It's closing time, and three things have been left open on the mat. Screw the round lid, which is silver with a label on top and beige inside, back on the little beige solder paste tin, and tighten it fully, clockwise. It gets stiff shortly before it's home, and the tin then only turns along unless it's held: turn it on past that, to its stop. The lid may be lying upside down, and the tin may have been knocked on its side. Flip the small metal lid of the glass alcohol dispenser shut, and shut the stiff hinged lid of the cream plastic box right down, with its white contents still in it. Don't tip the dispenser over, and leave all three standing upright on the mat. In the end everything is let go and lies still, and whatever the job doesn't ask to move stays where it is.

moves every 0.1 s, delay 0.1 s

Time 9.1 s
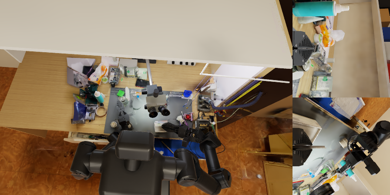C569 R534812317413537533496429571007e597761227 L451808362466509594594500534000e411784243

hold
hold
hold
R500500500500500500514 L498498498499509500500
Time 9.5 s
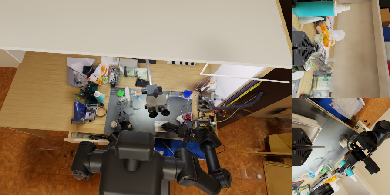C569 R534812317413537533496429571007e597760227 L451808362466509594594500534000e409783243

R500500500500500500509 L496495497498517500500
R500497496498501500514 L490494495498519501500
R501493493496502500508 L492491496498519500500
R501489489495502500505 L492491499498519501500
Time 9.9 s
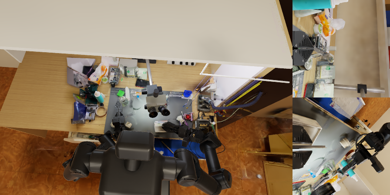C569 R534812316414538533497431572018e598759225 L450807361489512599599500511000e395777241

R501487488494502500500 L492490503498519501500
R499486490492503500500 L492490506498519501500e464472506
R498486492492504499500 L493490508498519501500e469473508
R495486499491504499488 L493491509498518501500
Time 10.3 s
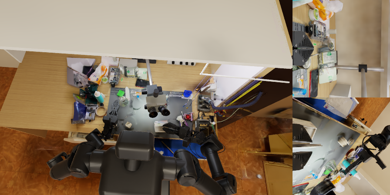C569 R535807314416542533500438579020e601753219 L448804362518516597598501482000e379766244

R493488506490504499488 L494491510499518501500
R493494508490504500487 L498493512499519501500
R493500507490504500494 L499495515498519501500
R494507505491504499493 L501496516498518501500
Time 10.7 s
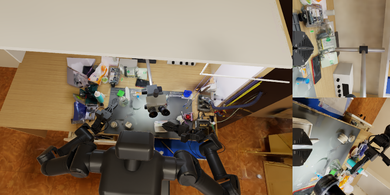C569 R534804316419548533506450587005e603749217 L448802365545519587589500454000e370757251

R494510503492504499500 L503498516499517502500
R496512498494502500500 L505499513500509501500
R497513494496501501500 L506499510
R499514492 L511500505
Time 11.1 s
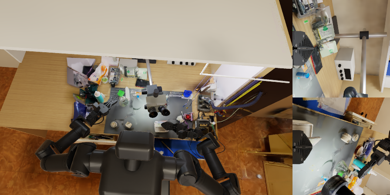C569 R533808317421552532509459591000e603749218 L451801371560520577579500439000e368755257

R499513491 L510499505
R499512491 L511498504
R499512492 L511499504
R499510493 L511501504
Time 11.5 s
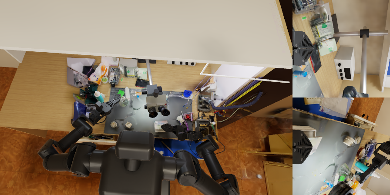C569 R533813315421552532510460591000e602750217 L455801372560521577579500439000e371758259

R498509494 L510502504
R498507495 L508505503
R498506496 L507506503
R499504497 L504505502
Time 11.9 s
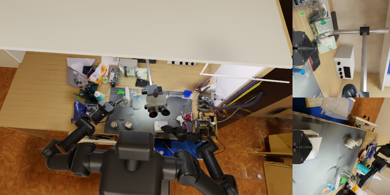C569 R533816313421552531510460591000e601751217 L459802373560520577579500438000e373761260

R499505498 L502505502
R498505498 L502506502
R498504498 L502504501
R498504498 L501504501
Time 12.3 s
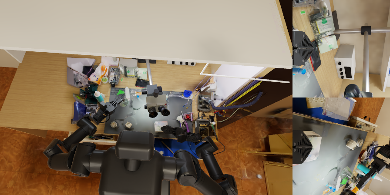C569 R533818313421552531510460591000e601752217 L461804374560520577579500439000e375763260

R499505498 L501505501
R499504498 L501505500e505506497
R499504498 L500505500e505505496
R498505498 L498506501
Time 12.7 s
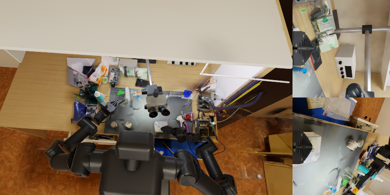C569 R533819313420552531510460591000e601752217 L461805374560520577579500438000e376764260

R498505498 L498505501
R499505497 L498504500
R500505497 L498504500
R500505497 L498504500
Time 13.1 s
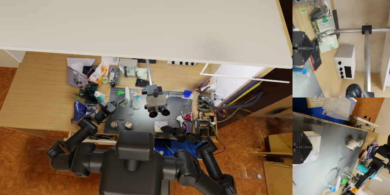C569 R532819313420551532510459591000e600753217 L461806374560519577579500439000e377765259

R500505497 L498504500
R500505497 L498504500
R500505497 L498504500
R500505497 L498504500
R499498494501498497500 L498499498499500501516
R497491492502497495500 L498495497499500501516
R490487491503496495514 L498495492500500500540
R482486493504495496507 L499496489500500499532
R476489494504495496508 L498501491500500500532
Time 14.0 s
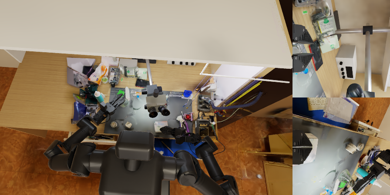C569 R530816311423556530503456590003e601750215 L460805372560521577579500439028e375763258

R472491495505496495500 L499505493500501500518
R471493494505496496512 L499508496500500500511
R472494495504496497510 L500511497
R477495497504496497516 L501514497
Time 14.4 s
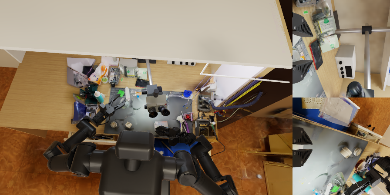C569 R521814309426560529494451587012e600751214 L459805371560519578579500439052e375763257

R479495497504495496511 L501517496
R482496497504495496516 L500520496
R483495498504495496511 L499523495497501502500
R486496498504496496515 L499523494497501502471
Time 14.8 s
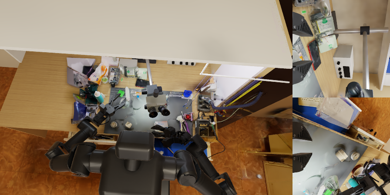C569 R514814309428564528485447583028e600753216 L460805372560517578579500439054e377765257

R487496498505496497511 L499522493496500503471
R489497497504495496516 L497523494495499503477
R490497498504495496512 L496523494495500503491
R491496498505495496516 L493522490495500503500
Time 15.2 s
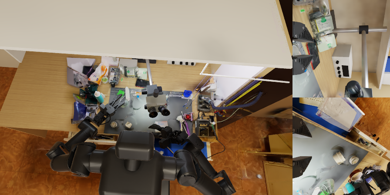C569 R511813309432567528476444579044e599754217 L461805372561515578579500438027e377766257

R491498498504496496511 L490521487495500503500
R491498498504496496515 L488521484495500503500
R491497498504495496511 L488521483496500503500
R493497498502497498508 L492521486496500503500
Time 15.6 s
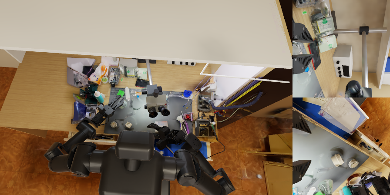C569 R508813309435571528468441574060e599755219 L458805369561515578579500438026e376764256

R494497498503497498511 L493521487495500503500
R494498498503496496509 L493521486495500503500
R494498498502497498507 L494521488496500503500e499499491
R495497499 L495521489496500503500e500500492
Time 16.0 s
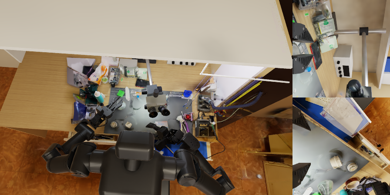C569 R507813308438573528462440570071e599756220 L456805367561515578579500438025e374762254

R497499498 L494521489495500503500
R497499498 L495521488495500503500
R497499498 L495522488495500503500
R497499498 L495523488495500503500
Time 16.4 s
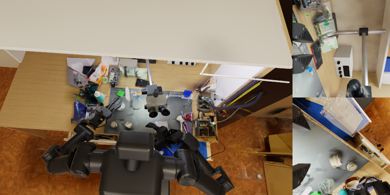C569 R507812308437573528461440570073e599756221 L454805366560515578579500439025e374762253

R498499499 L495523488495500503500
R499499499 L496523489495500503500
L497523491495500503500
L497523491495501503500
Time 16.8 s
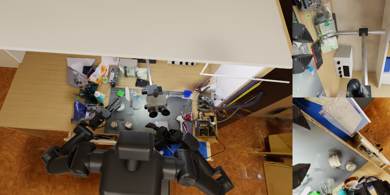C569 R506812308437573528461440570073e599756221 L454805365560515578579500439025e373761252

L497523491495501503500
L497523492495500503500
L497523492495500503500
L497523492495500503500
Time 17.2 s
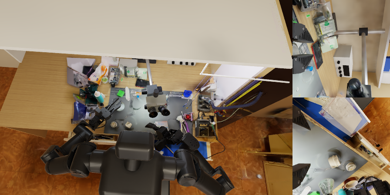C569 R506812308437573528461440570073e599756221 L454805365561515578579500438025e372761252

L497523492495500503500
L498514495497500502500
L499504498499500500500
L499496498
L498489497
L495488488498504506507
L493488480498508510507
L492493477496510513514
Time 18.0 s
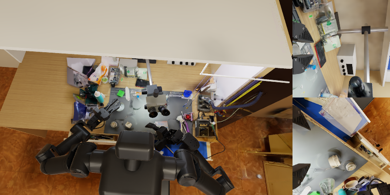C569 R506812308437573528461440570073e599756220 L451804361562522575577503436028e367753253

L494498475495511514511
L497503475495511514512e481452515
L499509474495510514508e487457518
L501512474494510514509
